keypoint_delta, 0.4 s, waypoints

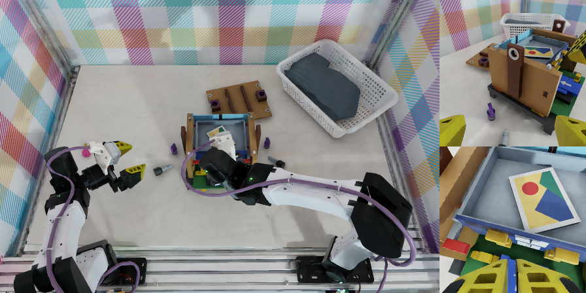R -13 814 427, -26 66 71, 95 3 31, 5. L -235 777 417, 78 20 59, 61 -1 -79, 69. Camera 967, -1 87 50, 100 1 0

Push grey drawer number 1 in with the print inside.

R504505499507498506516496506 L500498500503500495498499503
